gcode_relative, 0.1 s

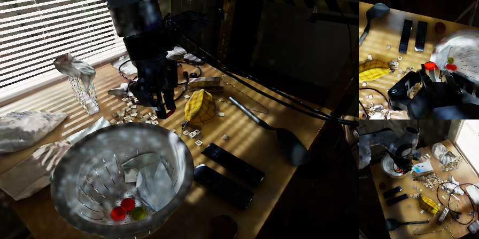R 610 84 208, -28 9 -96, 25 97 2, 33. Camera 477 476 529, 19 -74 -65, -97 -26 1

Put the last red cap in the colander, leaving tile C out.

G91 G1 X5.7 Y13.1 Z-3.4 A-0.5 B-2.3 C0.3 S0.1
